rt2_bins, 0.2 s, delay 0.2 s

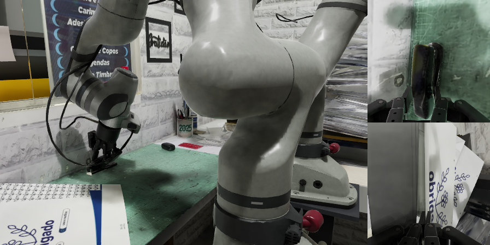R 310 -528 335, -27 -61 -74, -28 -69 67, 3. L 624 -35 40, 46 -7 -89, -89 -7 -45, 39. Camera -121 631 372, 50 -84 -20, -86 -51 0

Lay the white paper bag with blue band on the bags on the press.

0 124 106 127 127 128 110 255 128 128 128 128 128 128 96
